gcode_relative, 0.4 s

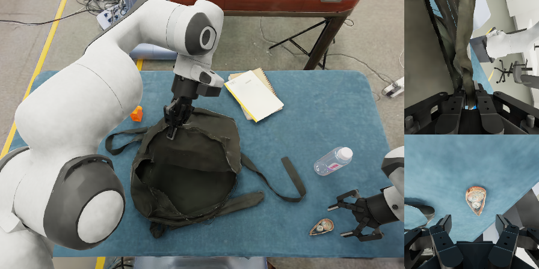R 272 -425 69, -20 57 -79, -95 -33 0, 65. L 491 69 235, -73 30 -62, -48 42 77, 8. Camera 216 -19 861, 39 1 -92, 1 -100 -1

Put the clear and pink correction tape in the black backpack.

T1 G91 G1 X-0.4 Y-2.7 Z-1.6 A0.2 B-0.1 C0.9 S64.7
T2 G91 G1 X0.0 Y0.0 Z0.0 A0.0 B0.0 C0.0 S0.2
